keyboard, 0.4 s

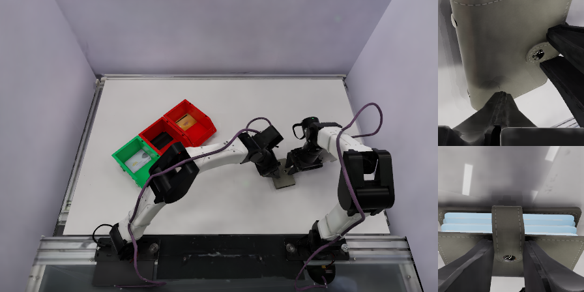R 264 912 440, -3 100 3, 24 4 -97, 20. L 208 900 415, 50 86 14, 82 -52 25, 0. Camera 948, 0 86 51, 100 0 0

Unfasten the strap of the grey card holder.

R> d1 f7 s6 x12 L> a1 f1
